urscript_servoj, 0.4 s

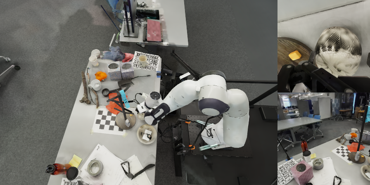R joints -21 30 6 -133 31 173 -119, 521 -160 44, 21 6 -98, -94 30 -18, 87. Camera 538 254 1244, 2 -46 -89, -100 -4 0
servoj([-0.3693, 0.5251, 0.1082, -2.3274, 0.5484, 3.0173, -2.0847])
rq_move(0)

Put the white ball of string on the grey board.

servoj([-0.3917, 0.5595, 0.1275, -2.3053, 0.5591, 3.0307, -2.1205])
